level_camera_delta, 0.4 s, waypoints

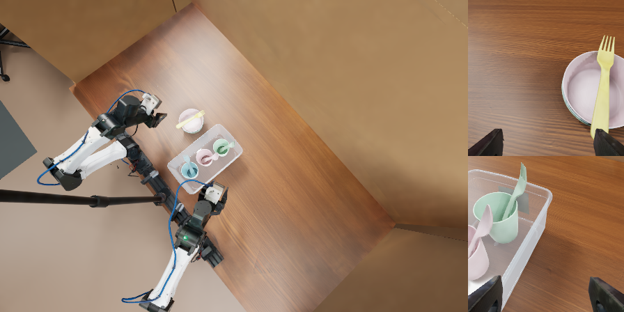R -59 985 93, 39 50 77, 89 0 -46, 60. L -327 994 425, 52 68 52, 71 -1 -70, 60. Camera 1168, 0 98 22, 100 0 0

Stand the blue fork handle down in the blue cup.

R500498500500499500501 L500500500500500500501
